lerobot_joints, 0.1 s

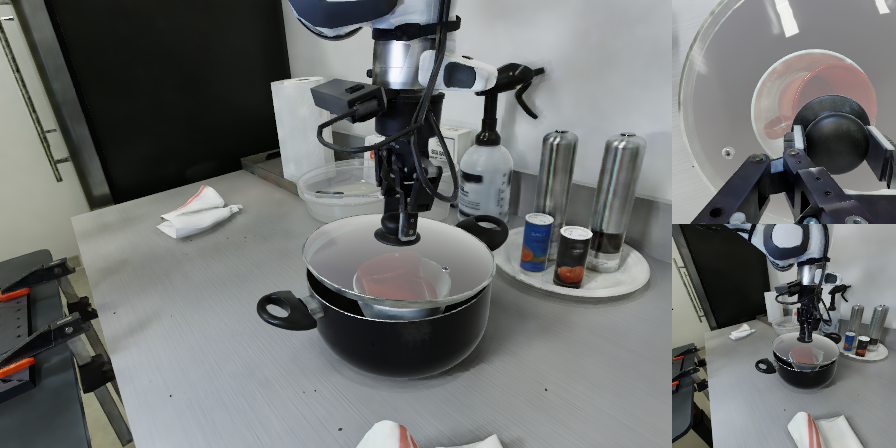R joints -14 41 -20 -89 13 121 -18, 582 -341 162, -11 4 -99, 34 94 0, 46. Camera 257 -673 390, 51 74 -43, 79 -60 -10
{"j1.pos": -13.9, "j2.pos": 40.7, "j3.pos": -20.2, "j4.pos": -88.9, "j5.pos": 12.6, "j6.pos": 121.5, "j7.pos": -17.7, "grip.pos": 52}

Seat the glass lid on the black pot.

{"j1.pos": -14.0, "j2.pos": 39.8, "j3.pos": -19.7, "j4.pos": -92.1, "j5.pos": 13.5, "j6.pos": 126.5, "j7.pos": -18.4, "grip.pos": 6}
